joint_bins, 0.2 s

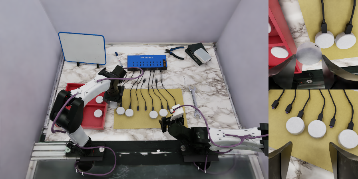R joints 77 42 8 -6 50 32, 150 -139 73, 85 33 -42, 36 -93 0, 73. L joints -31 96 67 -54 -2 -20, 245 156 85, 13 -1 -99, -20 -98 -1, 48. Camera -162 41 962, 49 0 -87, -1 -100 0

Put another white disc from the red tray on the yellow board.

128 128 128 128 128 128 214 94 139 132 125 120 42 104
